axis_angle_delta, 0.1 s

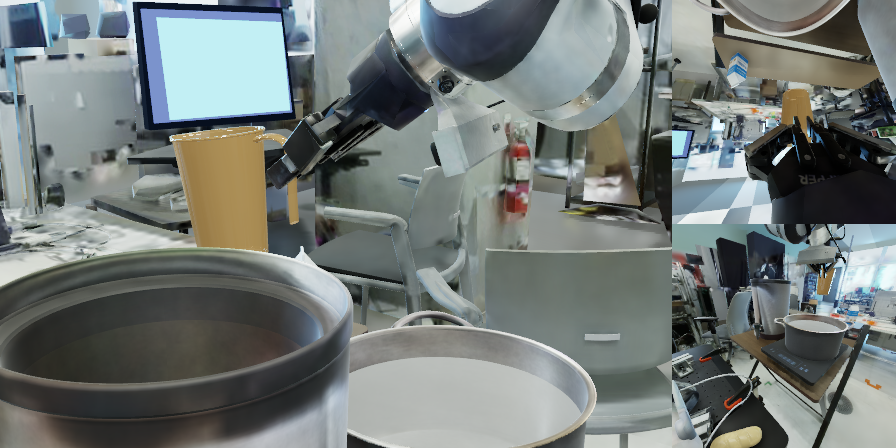R 809 -44 368, 74 20 -64, -26 96 0, 16. Camera 298 485 513, 63 -74 -26, -76 -65 0

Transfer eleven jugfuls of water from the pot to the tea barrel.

position: 1.7 -2.5 -2.8; rotation: 0.16 -0.55 -0.82 4.9; gripper: 0.0
